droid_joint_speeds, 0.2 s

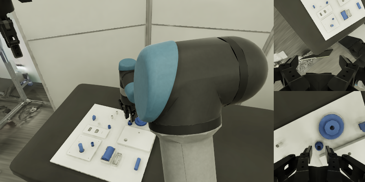R joints -155 -59 96 -127 -90 58, 517 139 55, 0 0 -100, -55 -84 0, 29. L joints -171 -106 86 -70 -90 50, 327 440 465, -1 0 -100, -65 -76 0, 85. Camera -123 -12 700, 79 14 -60, 18 -98 0

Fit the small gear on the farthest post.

[0.00, 0.01, 0.00, -0.01, 0.00, 0.00, 0.65, 0.00, 0.00, 0.00, 0.00, 0.00, 0.00, 0.00]
